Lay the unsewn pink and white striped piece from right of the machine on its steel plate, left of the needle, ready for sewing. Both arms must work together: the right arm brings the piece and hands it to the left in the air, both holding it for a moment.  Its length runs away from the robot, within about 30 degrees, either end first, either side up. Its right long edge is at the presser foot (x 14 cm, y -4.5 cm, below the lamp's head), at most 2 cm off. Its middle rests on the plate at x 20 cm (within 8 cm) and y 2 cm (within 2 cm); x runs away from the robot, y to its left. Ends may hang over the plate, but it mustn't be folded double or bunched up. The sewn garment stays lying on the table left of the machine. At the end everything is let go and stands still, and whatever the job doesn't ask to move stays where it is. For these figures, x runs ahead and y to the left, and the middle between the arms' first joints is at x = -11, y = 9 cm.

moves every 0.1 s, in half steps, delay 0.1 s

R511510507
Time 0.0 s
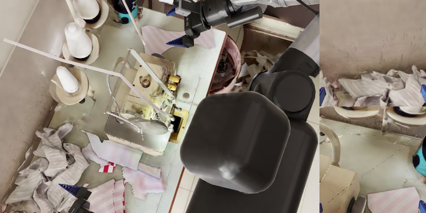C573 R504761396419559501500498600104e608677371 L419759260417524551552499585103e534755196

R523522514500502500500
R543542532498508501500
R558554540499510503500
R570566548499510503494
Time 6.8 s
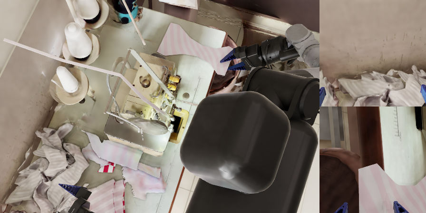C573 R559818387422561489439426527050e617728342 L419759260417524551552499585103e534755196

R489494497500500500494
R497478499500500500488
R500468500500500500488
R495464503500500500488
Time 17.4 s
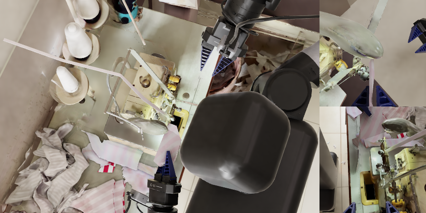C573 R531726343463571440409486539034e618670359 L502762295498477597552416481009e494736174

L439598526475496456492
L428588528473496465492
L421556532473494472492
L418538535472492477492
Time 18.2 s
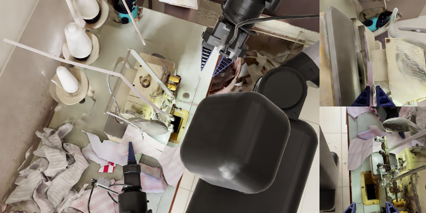C573 R532726343464571440409487539034e617666358 L471783308486514598513402516009e484737184

L434514529497494495492
L435516531495494496492
L441514530
Re495482496 L444512528
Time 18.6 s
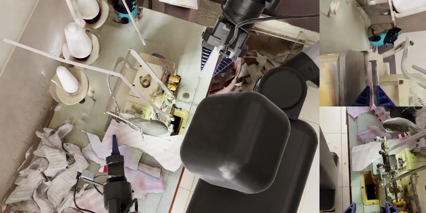C573 R532726343464571440409487539034e617665357 L458786315482517597509402518009e478737192

Re495482496 L446516527499500498492
L449518527
L463524520497500499492
L473528514496500498492
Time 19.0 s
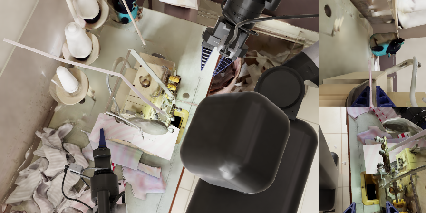C573 R532726342464571440409486539034e617664357 L448790320482517597507402519009e473735201

L487518506
L494504501
hold
hold
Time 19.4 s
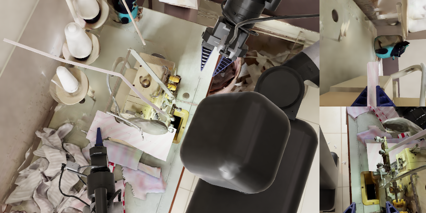C573 R532726343464571440409487539034e617664357 L447792320482519597506402520009e472735204

hold
hold
L500500500500506500492
L501500502500512500492
L498500501501508502492
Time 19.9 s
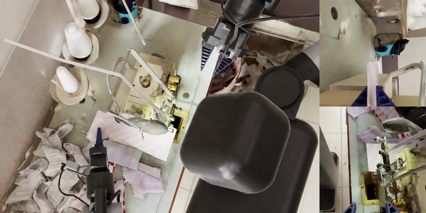C573 R532726343464571440409486539034e617663357 L447792320487518597507402519009e471734205

hold
hold
hold
hold
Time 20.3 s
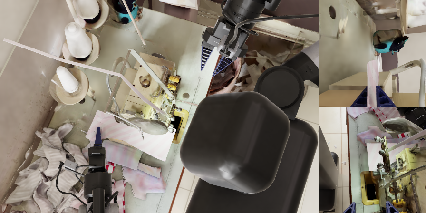C573 R532726343464571440409486539034e617663357 L447792321488518598508402519009e469732207

L499500498499506498492
L499500494499512498492
L495500496499508503492
L496502498
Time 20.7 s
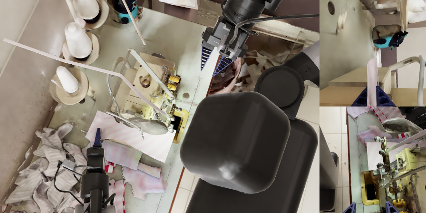C573 R532726343464571440409486539034e617663357 L446792320493518598508402519009e468731209

hold
hold
hold
hold
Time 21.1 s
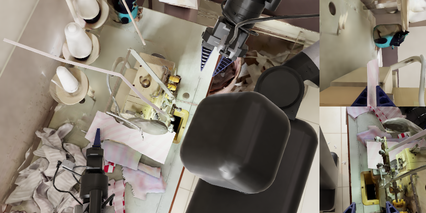C573 R532726343464571440409486539034e617663357 L447792320493518598508402519009e468731209

hold
hold
L500504500500500500522
L500506500500500500522
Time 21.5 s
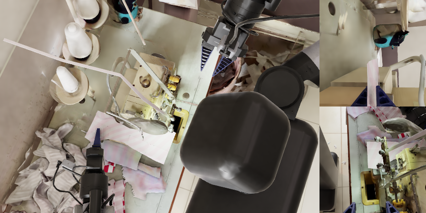C573 R532726343464571440409486539034e617663357 L446792320493518598509402519014e468731209

L501510502500500500536
L500514500500500500522
L502510485499500498511
L504506469
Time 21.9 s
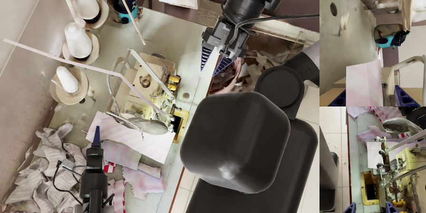C573 R532726343464571440409486539034e617663357 L447794318493518598509402519049e468731208

L505504447
L508502434
L507498425
L509492424
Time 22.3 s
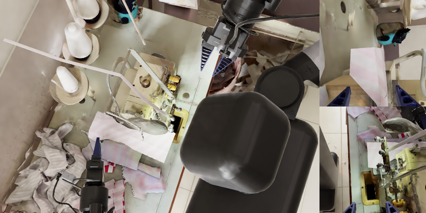C573 R532726343464571440409486539034e617663357 L447794306493519598509402519049e468728199

L507472432
L507454439
L506454461
L506466475
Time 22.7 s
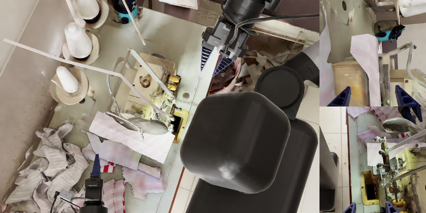C573 R532726343464571440409486539034e617663357 L448786294493519598509402519049e468722188

L505482490
L500496496
hold
hold
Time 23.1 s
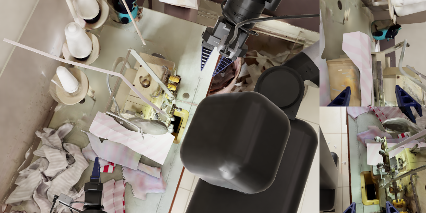C573 R532726343464571440409486539034e617663357 L449784293493519598509402519049e468719185

hold
hold
hold
hold
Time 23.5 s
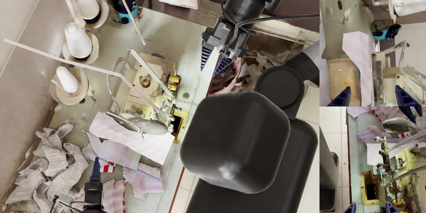C573 R532726343464571440409486539034e617663357 L449784293493519598508402519049e468719185

hold
hold
hold
hold
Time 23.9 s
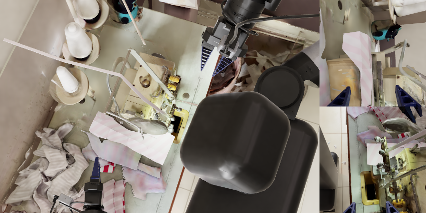C573 R532726343464571440409486539034e617663357 L449784293493519598508402519049e468719185

hold
hold
hold
hold
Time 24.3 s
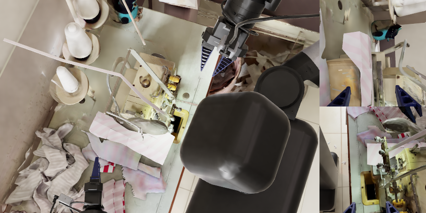C573 R532726343464571440409486539034e617663357 L449784293493519598508402519049e468719185

done
